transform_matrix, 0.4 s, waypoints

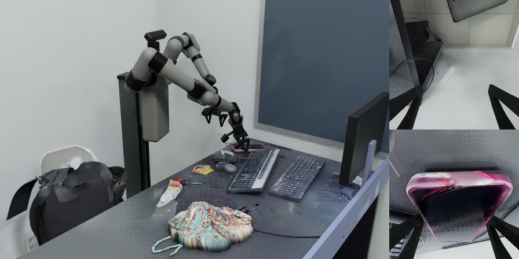R 417 221 22, 30 16 -94, -48 88 0, 84. L 218 312 106, 0 1 -100, -94 33 0, 89. Camera 833 -1713 839, -32 88 -34, 94 35 0
right matrix: -0.826 -0.478 0.297 0.417 -0.451 0.878 0.159 0.221 -0.337 -0.003 -0.942 0.022; gripper: 0.084
left matrix: -0.330 -0.944 -0.002 0.218 -0.944 0.330 0.005 0.312 -0.004 0.003 -1.000 0.106; gripper: 0.089

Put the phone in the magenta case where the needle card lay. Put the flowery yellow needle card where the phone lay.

right matrix: -0.817 -0.488 0.306 0.414 -0.460 0.873 0.165 0.225 -0.348 -0.006 -0.938 0.021; gripper: 0.070
left matrix: -0.330 -0.944 -0.002 0.218 -0.944 0.330 0.005 0.312 -0.004 0.004 -1.000 0.105; gripper: 0.090
